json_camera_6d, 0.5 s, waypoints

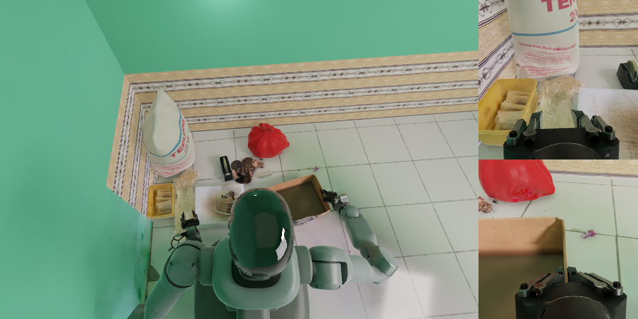R 502 186 1613, -25 -33 91, 95 -27 16, 3. L -282 287 1439, -29 -45 84, 95 -23 20, 44. Camera 1624, -1 -47 -89
{"right": {"position": [0.502, 0.186, 1.613], "rotation": [-0.191, -0.903, -0.385, 0.949, -0.270, 0.163], "gripper": 0.003}, "left": {"position": [-0.282, 0.287, 1.439], "rotation": [-0.103, -0.862, -0.496, 0.951, -0.231, 0.204], "gripper": 0.044}}

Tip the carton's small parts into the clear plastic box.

{"right": {"position": [0.513, 0.192, 1.564], "rotation": [-0.197, -0.904, -0.380, 0.949, -0.273, 0.156], "gripper": 0.055}, "left": {"position": [-0.282, 0.287, 1.439], "rotation": [-0.103, -0.862, -0.496, 0.951, -0.231, 0.203], "gripper": 0.045}}
